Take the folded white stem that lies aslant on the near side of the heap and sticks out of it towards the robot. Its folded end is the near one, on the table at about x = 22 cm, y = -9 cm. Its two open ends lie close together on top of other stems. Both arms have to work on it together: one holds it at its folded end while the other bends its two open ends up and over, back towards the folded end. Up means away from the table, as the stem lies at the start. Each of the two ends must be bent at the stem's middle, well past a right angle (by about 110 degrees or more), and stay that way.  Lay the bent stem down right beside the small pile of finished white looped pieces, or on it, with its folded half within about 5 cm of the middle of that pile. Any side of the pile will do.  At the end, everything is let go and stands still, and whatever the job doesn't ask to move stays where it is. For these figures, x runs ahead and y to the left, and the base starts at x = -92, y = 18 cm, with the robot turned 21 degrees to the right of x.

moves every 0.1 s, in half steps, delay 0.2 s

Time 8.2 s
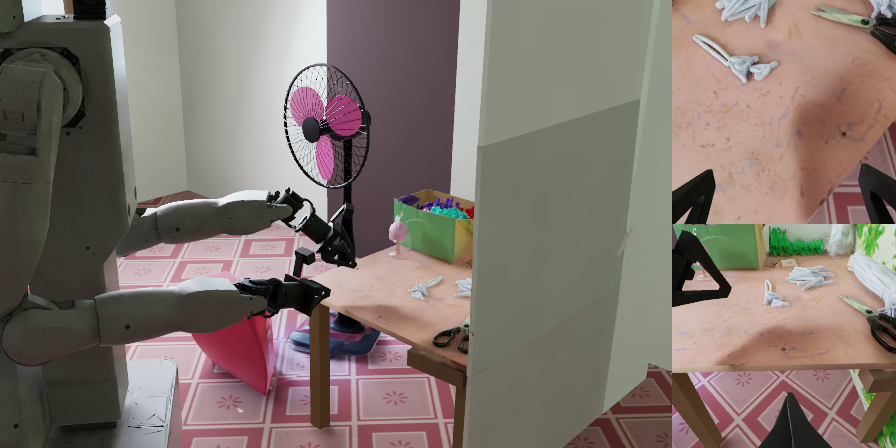C520 R497689654572525565567501426000e356672581 L513690704576565499499500400089e364672703 E500540

B519500500
B519500500
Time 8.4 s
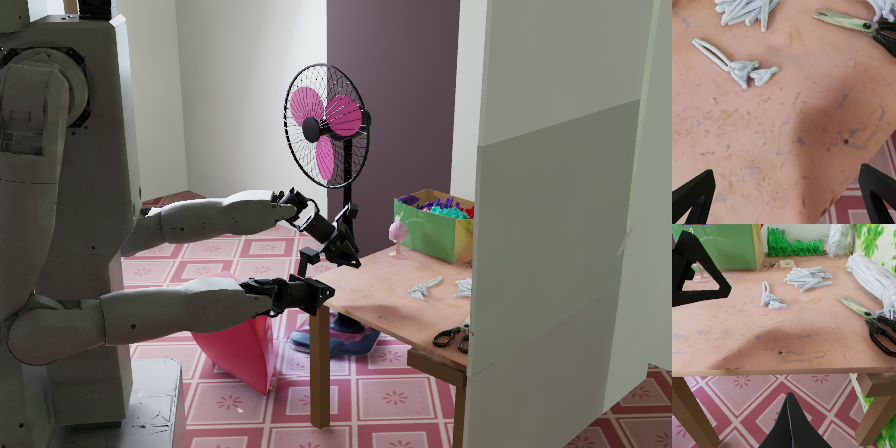C520 R499689654572525565567501426000e359672581 L515690704576565499499500400089e367672703 E500540

B519500500
B520500500
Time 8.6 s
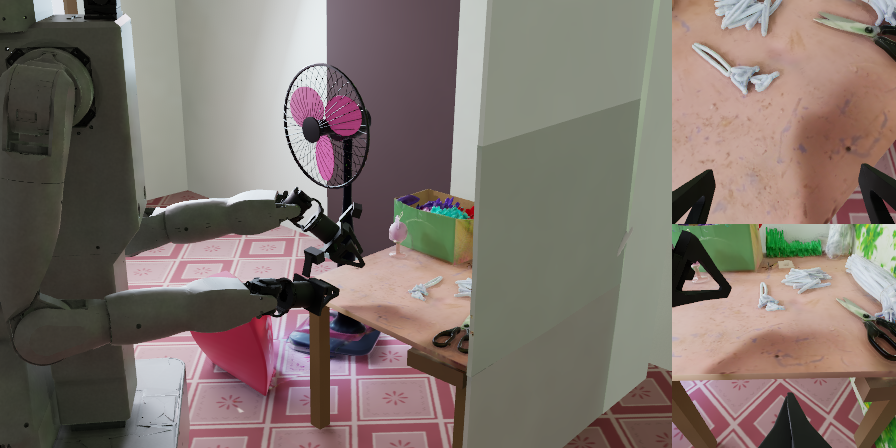C520 R502689655572525565567501426000e361672581 L518690705576565499499500400089e369672703 E500540

B520500500
B520500500
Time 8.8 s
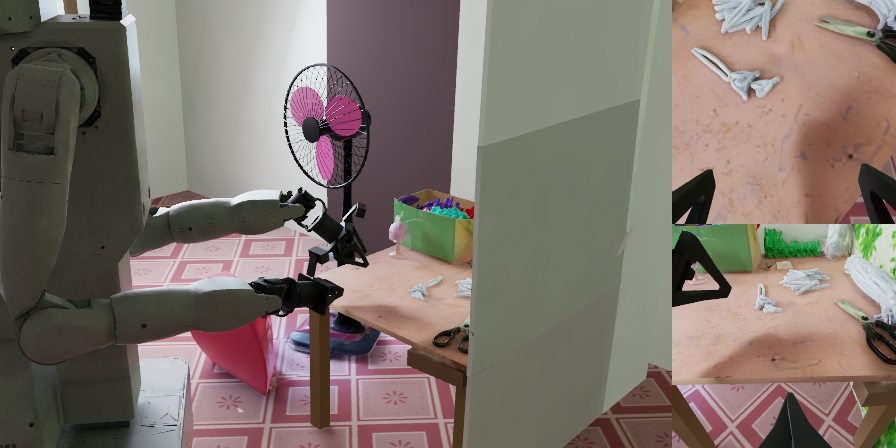C520 R504689655572525565567501426000e363672582 L520690705576565499499500400089e372672704 E500540

B520500500
B520500500
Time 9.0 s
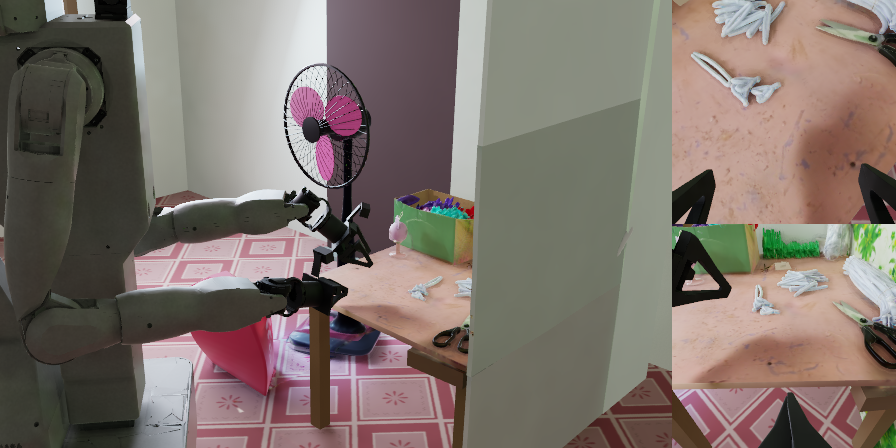C520 R507689655572525565567501426000e366672582 L523690705576565499499500400089e374672704 E500540

B519500500
B519500500
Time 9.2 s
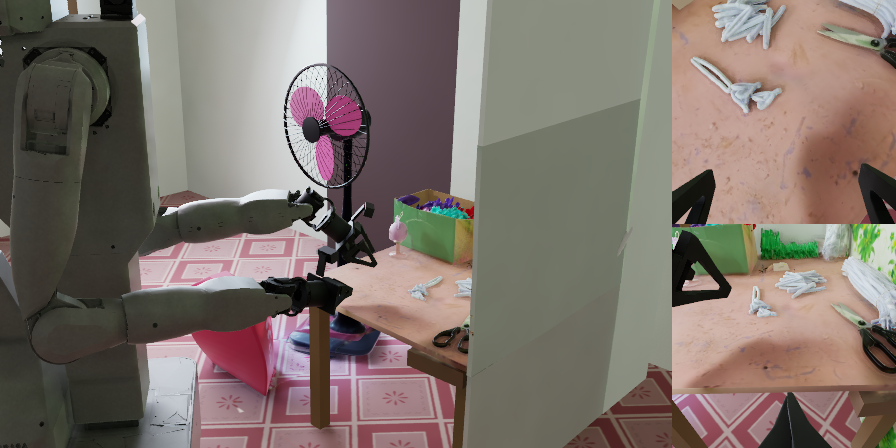C520 R510689656572525565567501426000e369672582 L525690706576565499499500400089e377672704 E500540

B519500500
B520500500
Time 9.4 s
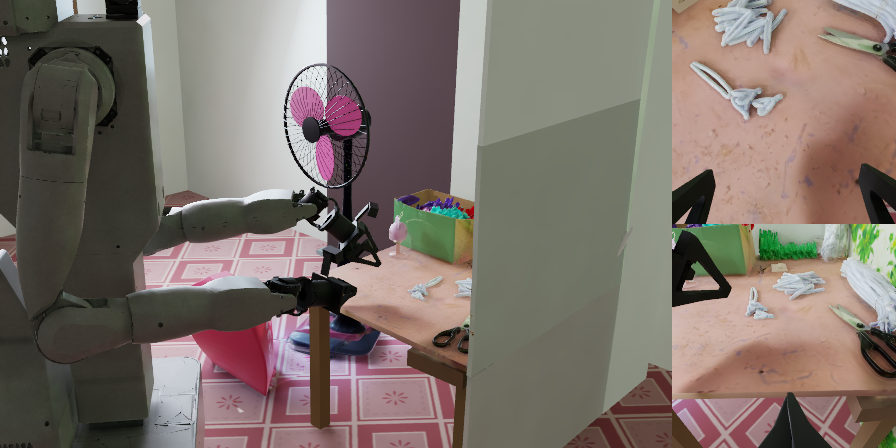C520 R512689656572525565567501426000e371672582 L528690706576565499499500400089e379672705 E500540

B520500500
B520500500
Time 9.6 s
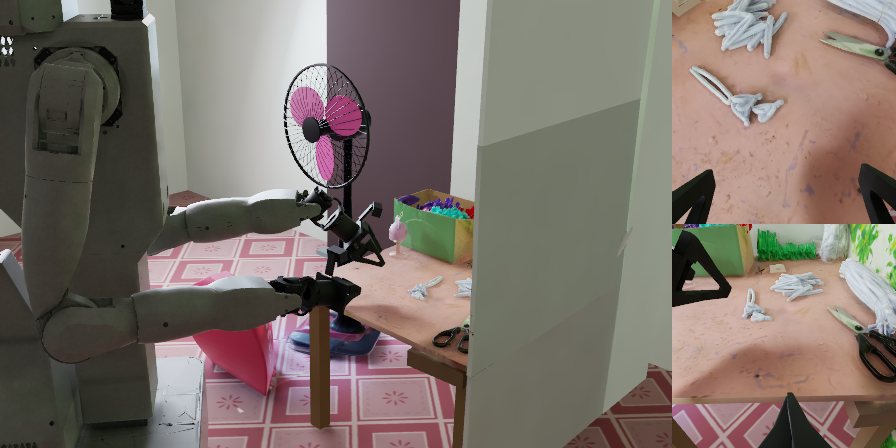C520 R514689656572525565567501426000e374672583 L530690706576565499499500400089e382672705 E500540

B520500500
B520500500
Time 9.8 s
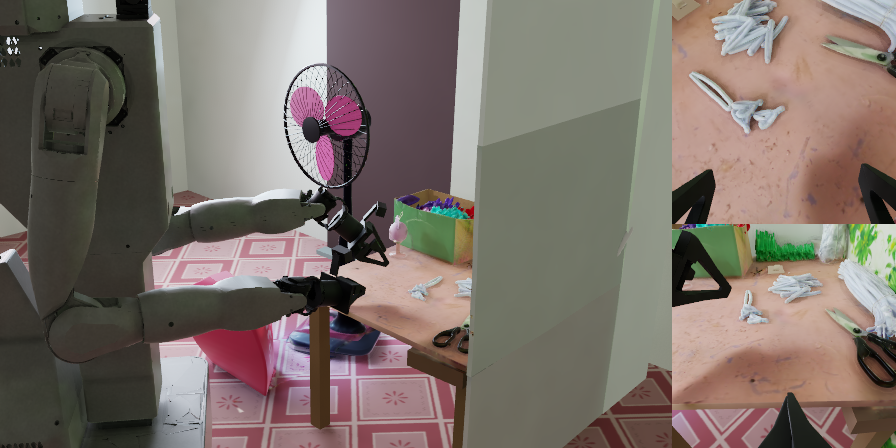C520 R517689657572525565567501426000e376672583 L533690707576565499499500400089e384672705 E500540

B519500500
B519500500
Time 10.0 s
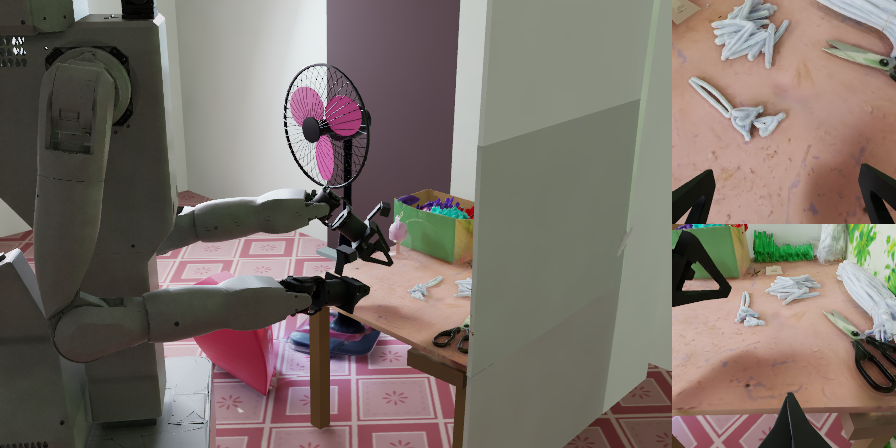C520 R520689657572525565567501426000e379672583 L535690707576565499499500400089e387672706 E500540

B519500500
B519500500
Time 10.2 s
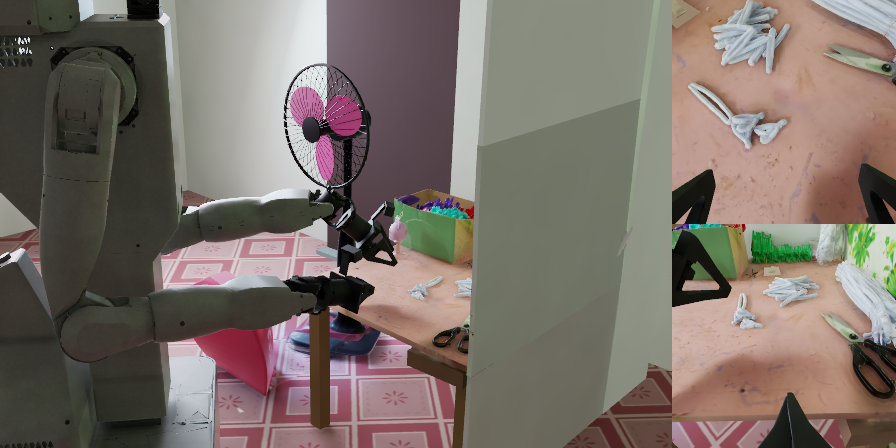C520 R522689657572525565567501426000e381672584 L538690707576565499499500400089e389672706 E500540

B520500500
B520500500
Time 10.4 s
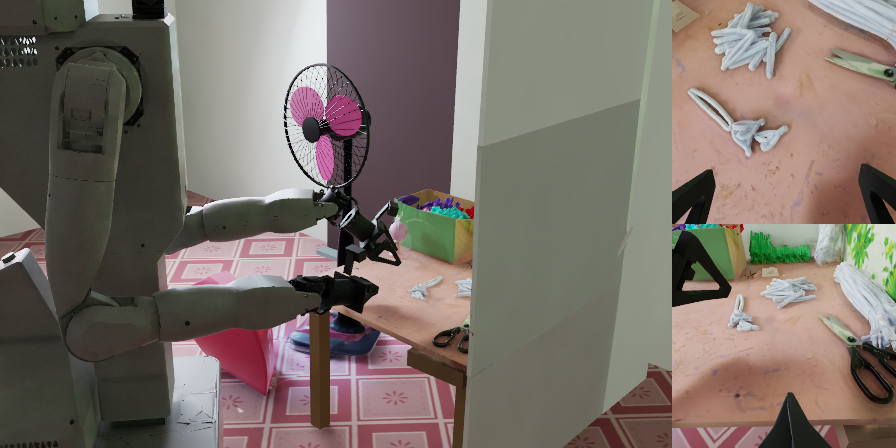C520 R525689658572525565567501426000e384672584 L540690707576565499499500400089e392672706 E500540

B520500500
B515500500
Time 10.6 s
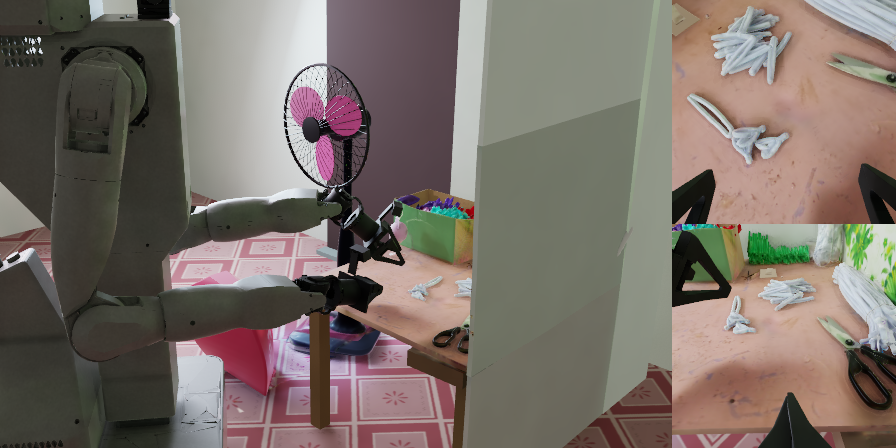C520 R527689658572525565567501426000e386672584 L543690708576565499499500400089e394672706 E500540

B510500500
B505500500
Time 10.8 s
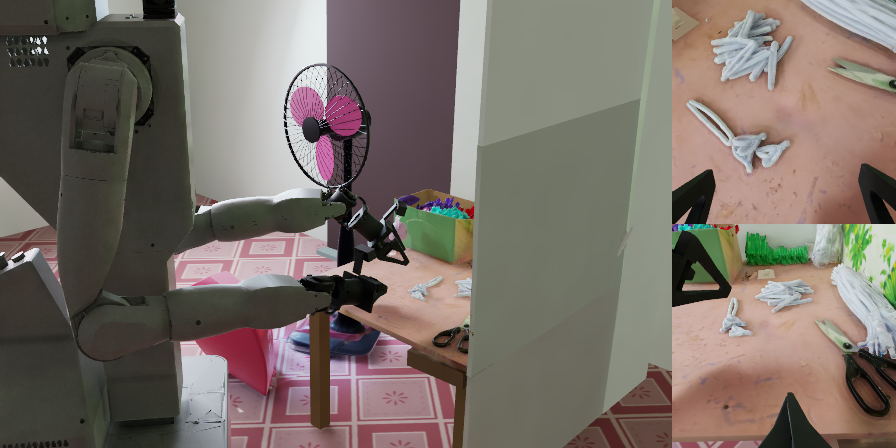C520 R530689658572525565567501426000e389672585 L545690708576565499499500400089e397672707 E500540

hold
hold
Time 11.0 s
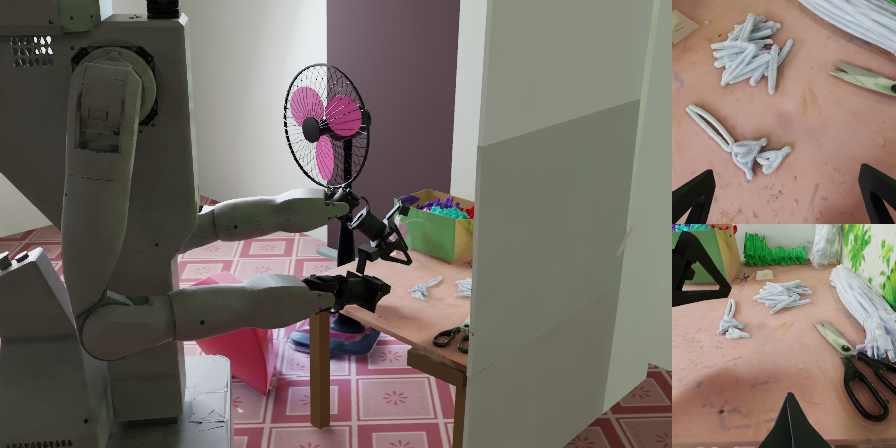C520 R531689658572525565567501426000e390672585 L547690708576565499499500400089e398672707 E500540

hold
L525514507500502502479
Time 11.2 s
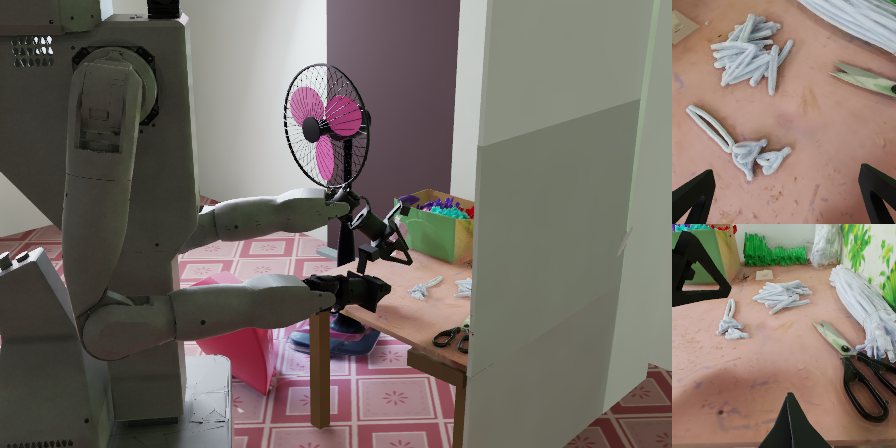C520 R531689658572525565567501426000e390672585 L547690708576565499499500400089e398672707 E500540

L552526516500502504479
L568528524501502504491
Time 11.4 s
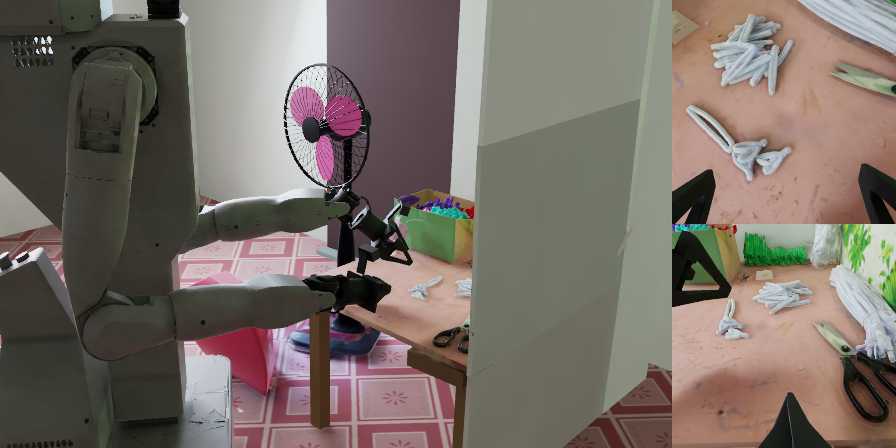C520 R531689658572525565567501426000e390672585 L547690708576566499499500400083e399672707 E500540

L546506518
L544510517500500502479
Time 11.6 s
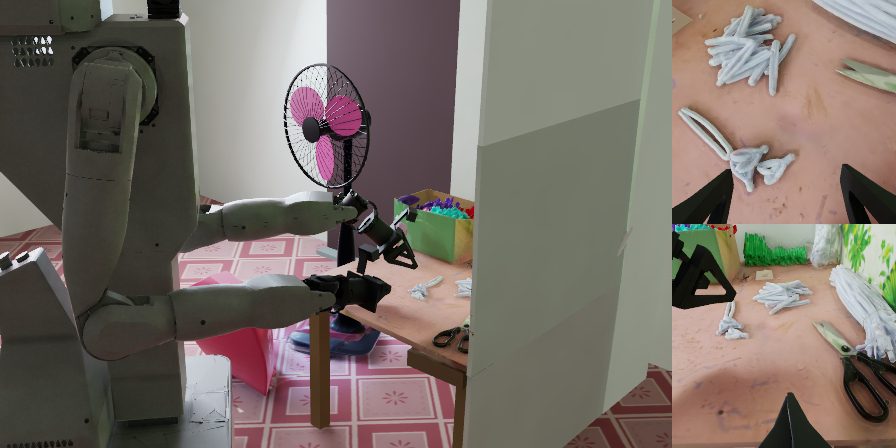C520 R531689658572525565567501426000e390672585 L552695710574567498498500400066e404671709 E500540

L554522517500502504479
L562538520499502506489
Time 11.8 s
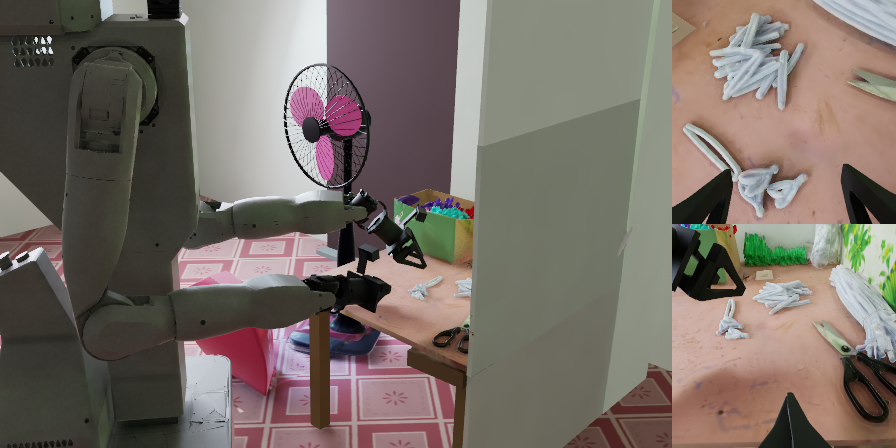C520 R531689658572525565567501426000e390672585 L557695712574567499498501400062e410670710 E500540

L547510514
L543506513500500500483
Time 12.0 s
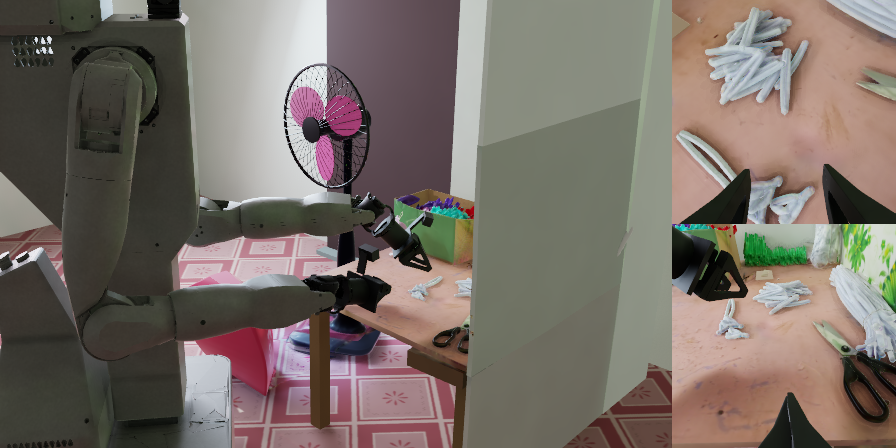C520 R531689658572525565567501426000e390672585 L562700714572570498497500400044e414668711 E500540

L545514510500502502483
L543528511499502506491e548478518
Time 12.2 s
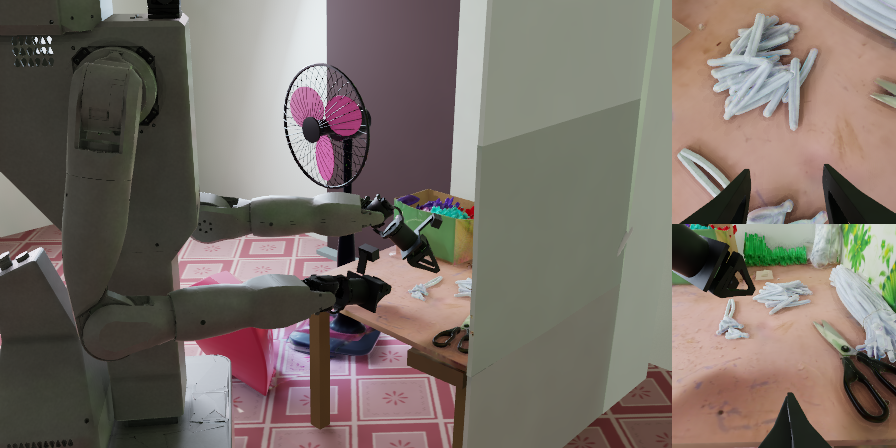C520 R531689658572525565567501426000e390672585 L567700716572569498497501400040e419667712 E500540

L537516511
L530508506
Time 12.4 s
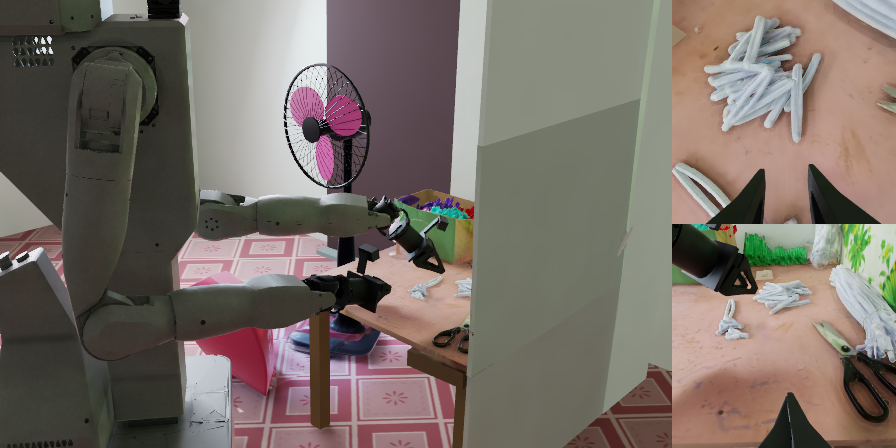C520 R531689658572525565567501426000e390672585 L570704716570571497496500400026e423665713 E500540

L521510496
L513514492
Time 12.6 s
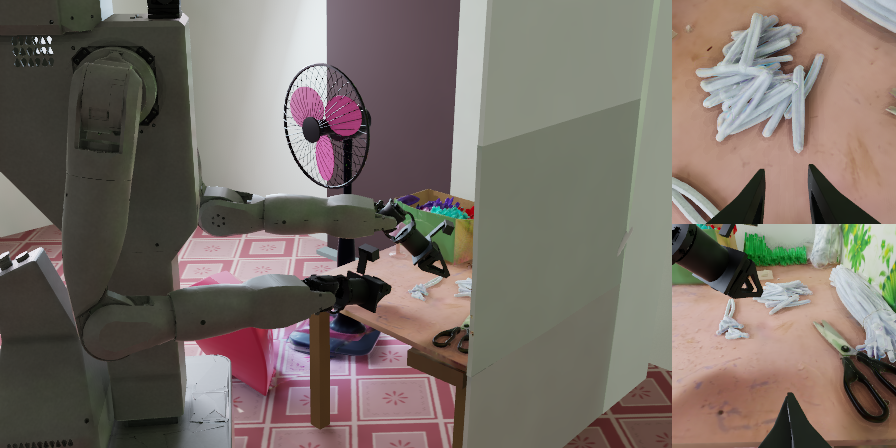C520 R531689658572525565567501426000e390672585 L574705717570571497495500400026e427663714 E500540

L507510493
L506508487
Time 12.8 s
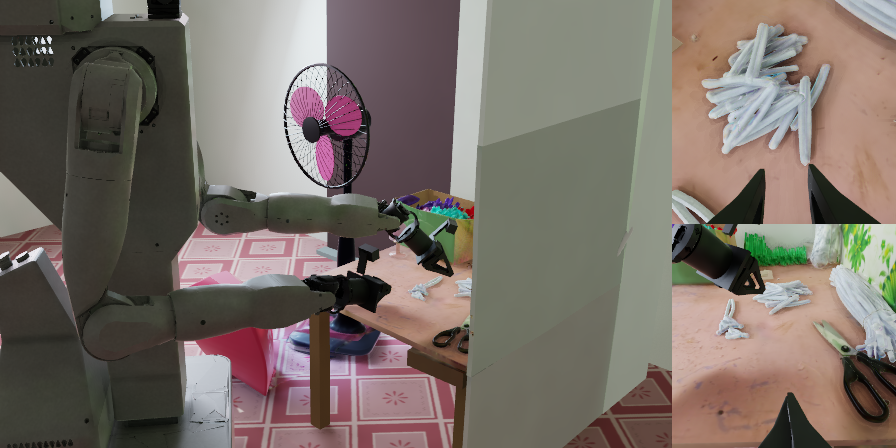C520 R531689658572525565567501426000e390672585 L576706718571571497496500400026e429663714 E500540

L505508489
L505512489
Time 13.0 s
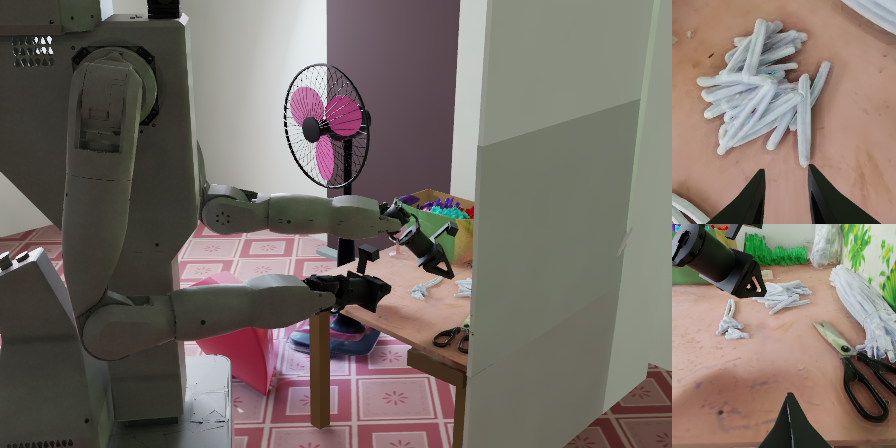C520 R531689658572525565567501426000e390672585 L576707717570571497496500400026e429662714 E500540

L507508489
L507504491
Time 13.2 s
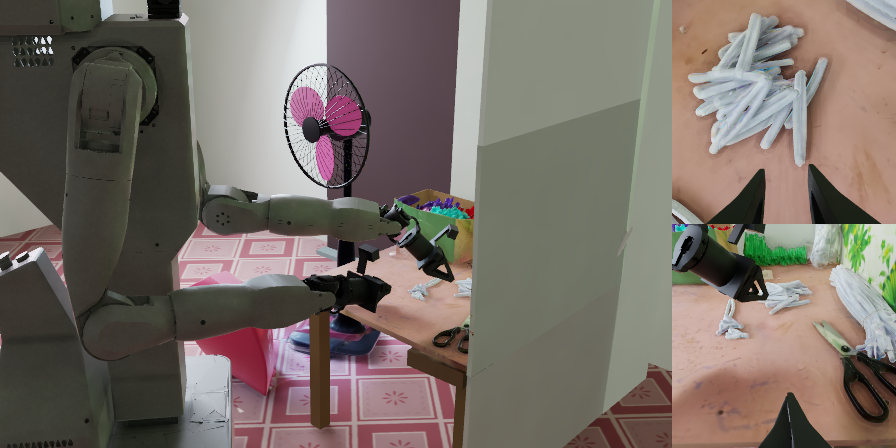C520 R531689658572525565567501426000e390672585 L576709716570571497496500400026e430662713 E500540

L505500493
L504498497
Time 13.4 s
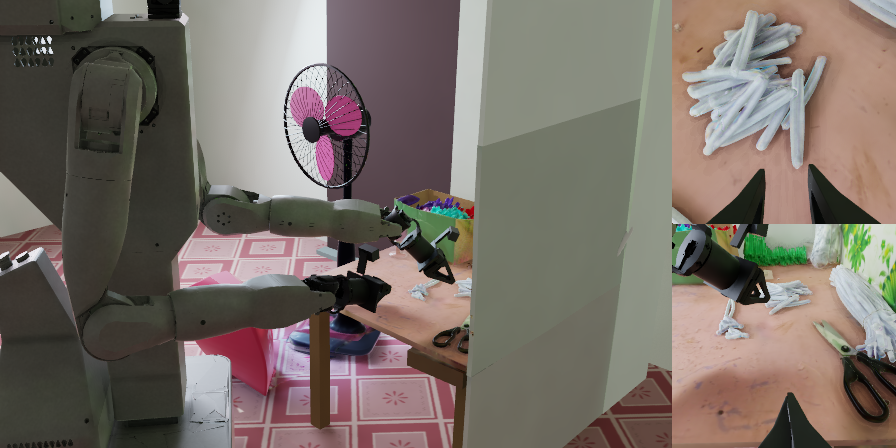C520 R531689658572525565567501426000e390672585 L577710715570571497496500400026e430662713 E500540

hold
hold
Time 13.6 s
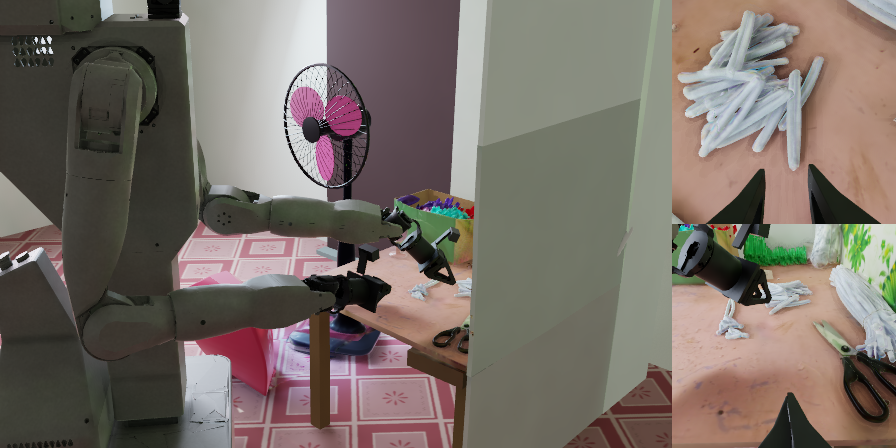C520 R531689658572525565567501426000e390672585 L577710715570571497496500400026e431662713 E500540

hold
hold
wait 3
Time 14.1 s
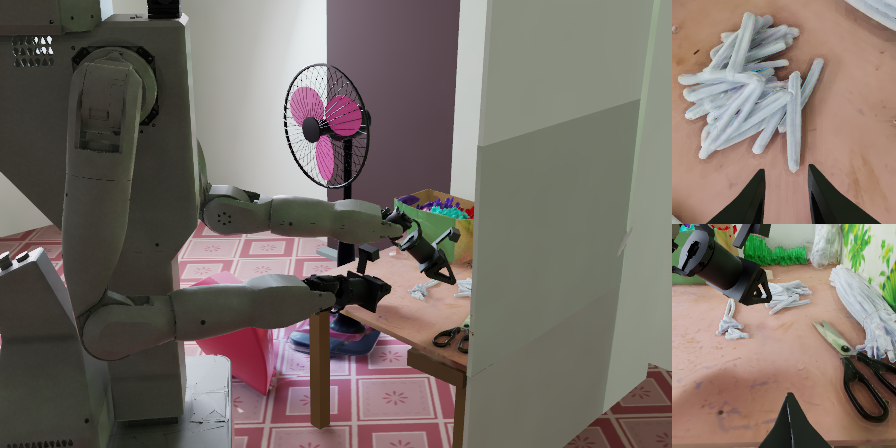C520 R531689658572525565567501426000e390672585 L577710715570571497496500400026e431662712 E500540

hold
L509504495
L517510490
L520512486
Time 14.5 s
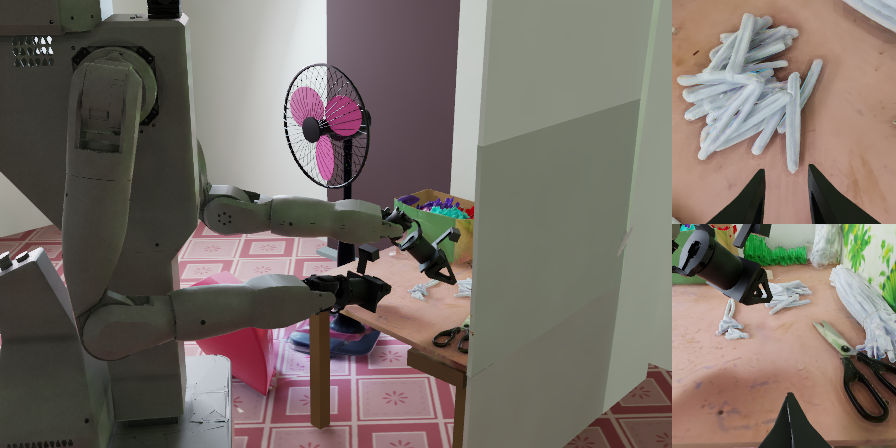C520 R531689658572525565567501426000e390672585 L578710715570571497496500400026e431662712 E500540

L520510486500502500500
L511514493
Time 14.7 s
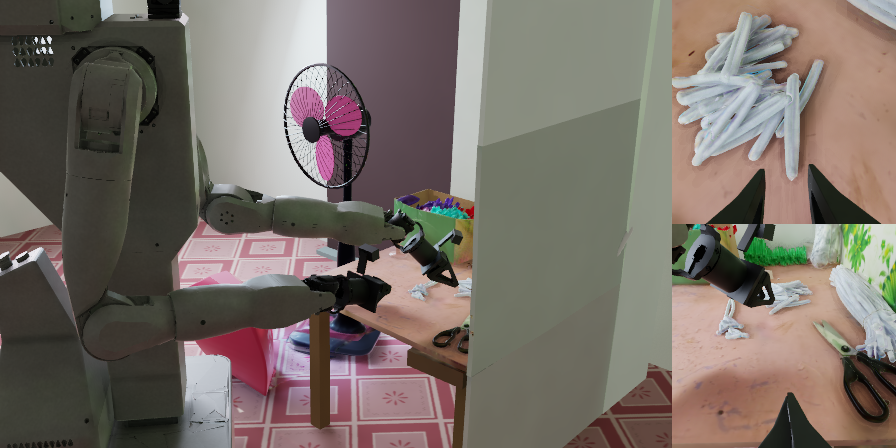C520 R531689658572525565567501426000e390672585 L579712714570571497496500400026e433661712 E500540

L504518500
L500514502
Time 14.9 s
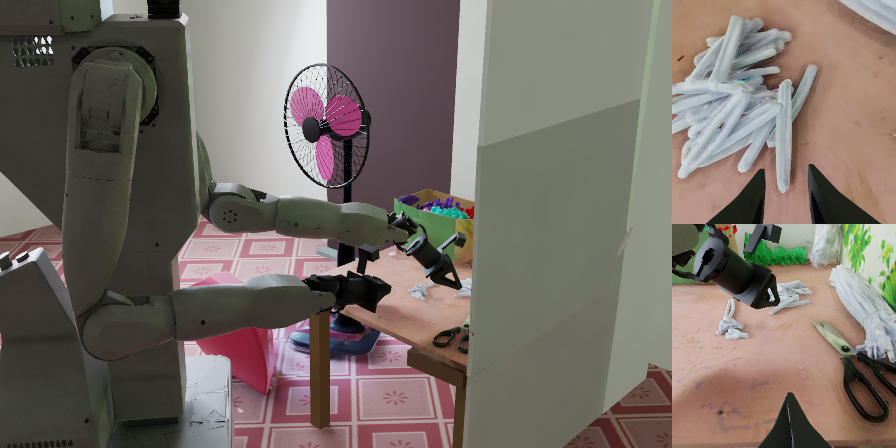C520 R531689658572525565567501426000e390672585 L581713712570571497495500400026e435660711 E500540

L498514500
L498514500
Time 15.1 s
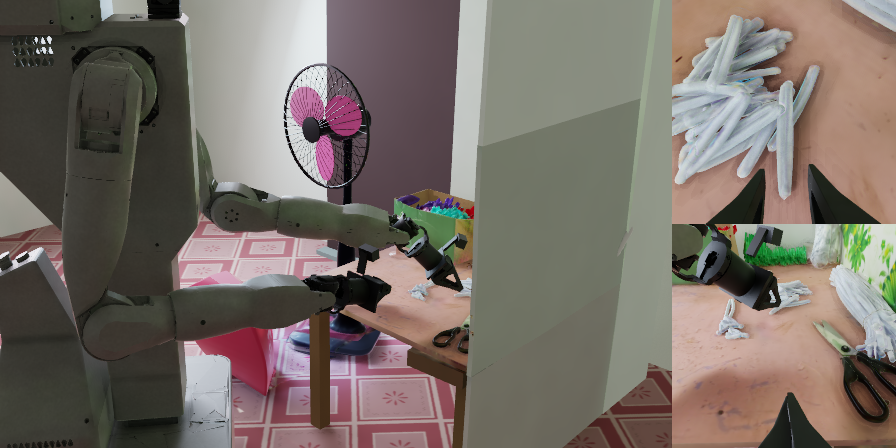C520 R531689658572525565567501426000e390672585 L581714713570571497495501400026e436659711 E500540

L498514498
L498514500
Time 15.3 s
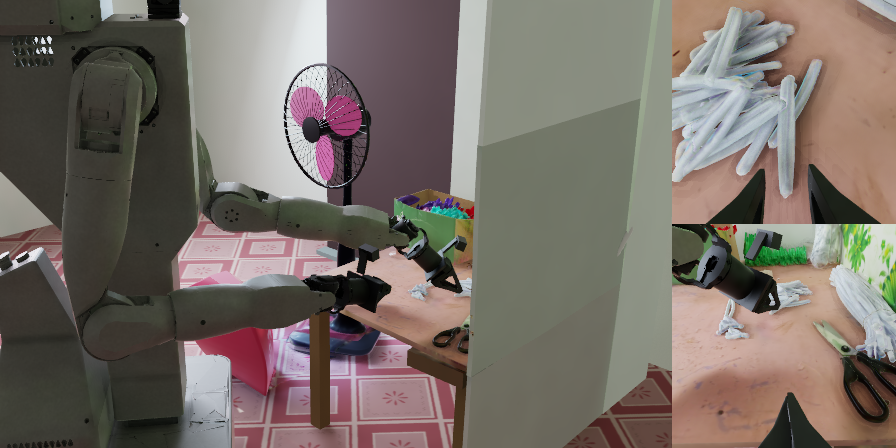C520 R531689658572525565567501426000e390672585 L581715713570571497496501400026e436659711 E500540

L500512500e503498510
L500512498e503498512
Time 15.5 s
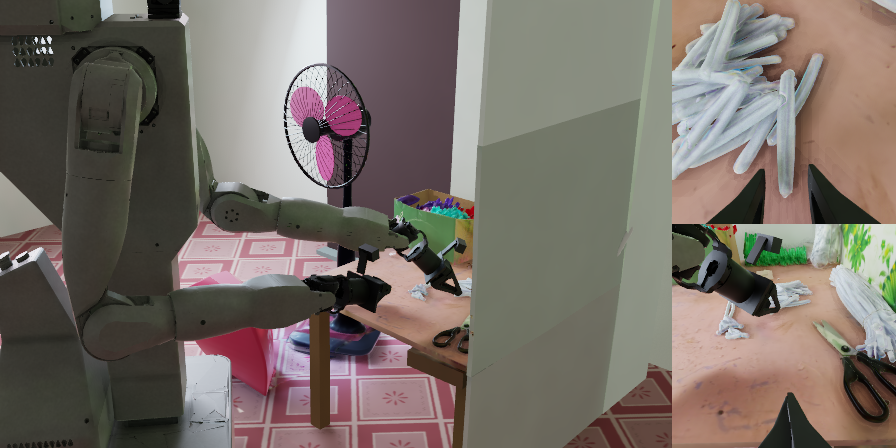C520 R531689658572525565567501426000e390672585 L581717713570571497496501400026e436659711 E500540

L502506502
L499502508
